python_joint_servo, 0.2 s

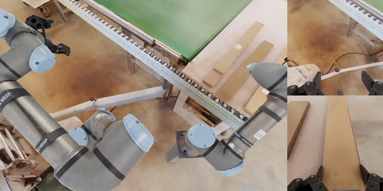R joints -139 -146 -76 -9 92 -3, 497 -1056 16, 45 -46 -77, -71 -70 0, 78. L joints -44 -53 -111 -87 71 41, 367 368 423, 46 1 -89, 2 -100 0, 88. Camera -166 -24 962, 48 -1 -88, -4 -100 -1
right.servo_j([-2.418, -2.545, -1.325, -0.155, 1.607, -0.045])
right.gripper.move(0.078)
left.servo_j([-0.761, -0.921, -1.934, -1.513, 1.241, 0.721])
left.gripper.move(0.088)

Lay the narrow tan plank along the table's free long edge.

right.servo_j([-2.421, -2.556, -1.320, -0.139, 1.614, -0.051])
right.gripper.move(0.088)
